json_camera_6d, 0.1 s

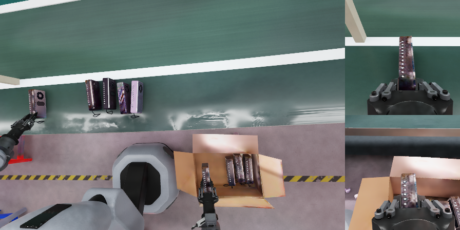R 167 315 945, 6 -64 77, 98 -11 -17, 34. L -749 -6 1028, 7 -67 74, 98 -8 -17, 34. Camera 954, -17 -1 -99
{"right": {"position": [0.167, 0.315, 0.945], "rotation": [-0.195, -0.763, -0.617, 0.979, -0.114, -0.169], "gripper": 0.034}, "left": {"position": [-0.749, -0.006, 1.028], "rotation": [-0.176, -0.741, -0.649, 0.982, -0.083, -0.171], "gripper": 0.034}}

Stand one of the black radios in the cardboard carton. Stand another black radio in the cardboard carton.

{"right": {"position": [0.172, 0.316, 0.969], "rotation": [-0.196, -0.763, -0.616, 0.979, -0.114, -0.170], "gripper": 0.000}, "left": {"position": [-0.749, -0.005, 1.028], "rotation": [-0.175, -0.741, -0.648, 0.982, -0.082, -0.171], "gripper": 0.000}}
